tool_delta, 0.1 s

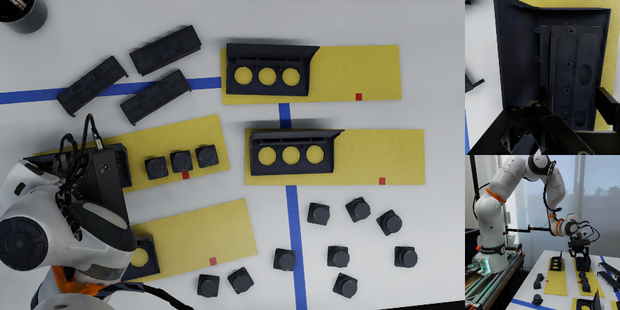R -239 922 2, -4 97 25, 15 25 -96, 57. Camera 966, 6 100 5, 100 -6 0

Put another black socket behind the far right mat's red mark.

R506502486500500500501
